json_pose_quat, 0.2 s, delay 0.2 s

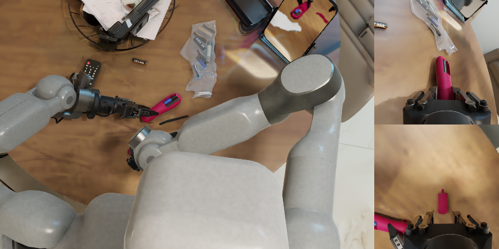R 245 140 57, 16 23 -96, -82 57 0, 35. L 376 121 28, 12 -84 -52, -44 -52 73, 30. Camera 24 -21 1345, 24 3 -97, 12 -99 0
{"right": {"position": [0.245, 0.140, 0.057], "rotation": [0.123, -0.461, 0.876, 0.066], "gripper": 0.035}, "left": {"position": [0.376, 0.121, 0.028], "rotation": [0.460, 0.856, -0.172, 0.161], "gripper": 0.030}}

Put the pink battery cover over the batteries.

{"right": {"position": [0.242, 0.143, 0.053], "rotation": [0.122, -0.464, 0.875, 0.066]}, "left": {"rotation": [0.460, 0.856, -0.173, 0.161], "gripper": 0.000}}
